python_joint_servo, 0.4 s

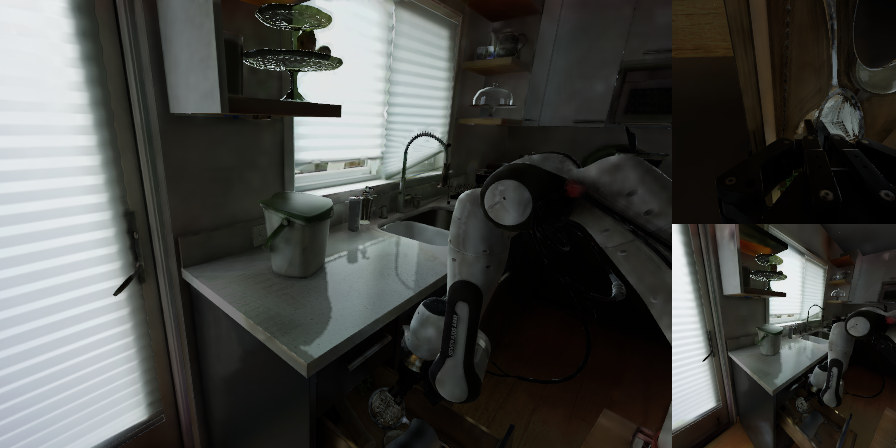R joints 8 43 -7 -136 -16 195 13, 508 33 -247, 25 0 -97, -10 100 -3, 7. Camera 55 616 471, 76 -59 -29, -61 -79 2
arm.servo_j([0.146, 0.753, -0.119, -2.378, -0.273, 3.408, 0.234])
arm.gripper.move(0.007)

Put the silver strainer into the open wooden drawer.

arm.servo_j([0.149, 0.749, -0.120, -2.385, -0.269, 3.411, 0.234])
arm.gripper.move(0.024)
